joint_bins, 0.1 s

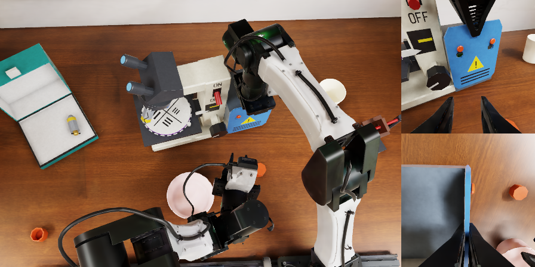R joints 23 123 117 -87 5 101, 378 -103 157, 0 -8 -100, -97 -22 2, 4. L joints -71 105 36 44 -58 -19, 256 -65 122, 95 -19 -24, -20 -98 -2, 30. Camera 24 44 888, 37 -3 -93, -4 -100 1

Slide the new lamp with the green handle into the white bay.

128 128 128 128 128 128 0 128 128 128 128 128 128 83
